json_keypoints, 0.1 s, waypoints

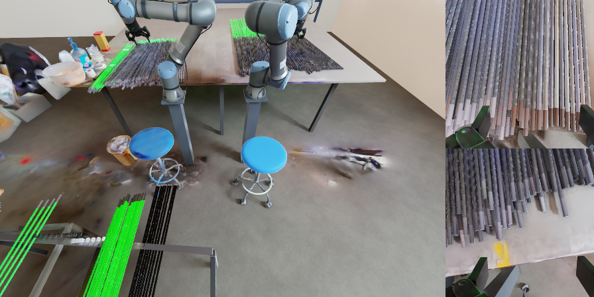R 226 -553 279, 32 5 -95, -19 -98 -11, 88. L 253 496 284, 42 -8 -90, 12 -98 14, 87. Camera -1160 -15 759, 65 -2 -76, -4 -100 0
{"right": {"points": [187.4, -559.1, 392.5, 235.7, -500.8, 285.0, 215.3, -605.8, 272.8]}, "left": {"points": [202.2, 505.6, 392.2, 259.1, 443.2, 291.5, 246.0, 548.6, 276.0]}}

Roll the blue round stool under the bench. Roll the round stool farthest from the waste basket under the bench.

{"right": {"points": [130.3, -589.8, 360.0, 179.5, -531.6, 252.8, 157.6, -636.2, 240.1]}, "left": {"points": [162.0, 533.2, 357.1, 219.6, 470.1, 257.2, 205.8, 575.2, 240.5]}}
